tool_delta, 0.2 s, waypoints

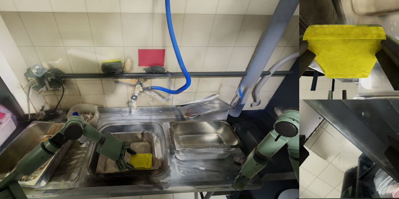R 390 636 287, -4 100 1, 70 2 71, 75. L -69 662 383, 65 76 -3, 7 -2 100, 63. Base. Camera 836, 1 60 80, 100 -2 0

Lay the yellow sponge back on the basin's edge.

L498502504501500500496
